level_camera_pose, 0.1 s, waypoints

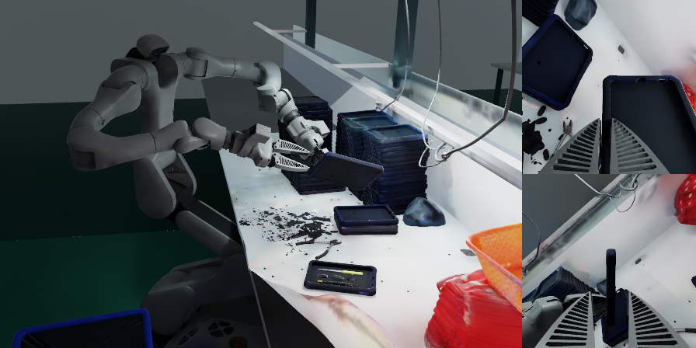R 136 542 1614, 94 31 16, -6 61 -79, 49. L 248 629 1689, 55 67 -50, 34 -73 -60, 13. Camera 841, 0 34 94, 100 0 0
R534636654594531516494561421049 L562657672555567450534427440013

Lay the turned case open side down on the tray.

R534635654594530516494561421050 L562657672555567450534427441000
